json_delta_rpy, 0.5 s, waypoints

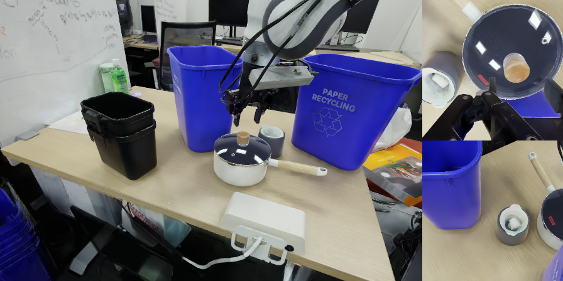R 625 106 176, 12 -4 -99, 33 94 0, 60. Camera 265 527 459, 65 -54 -54, -62 -78 3

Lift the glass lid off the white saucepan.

{"arm": {"position": {"x": 2.9, "y": -0.6, "z": -13.4}, "rotation": {"roll": -0.2, "pitch": -0.4, "yaw": -0.2}, "grip": 0.68}}
